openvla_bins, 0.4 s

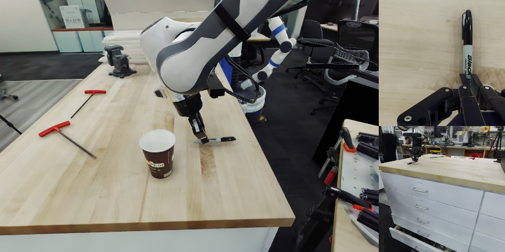R 47 38 619, 38 74 55, 9 56 -82, 10. Camera 408, -1 -83 -56

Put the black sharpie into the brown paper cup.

128 124 125 129 128 127 0
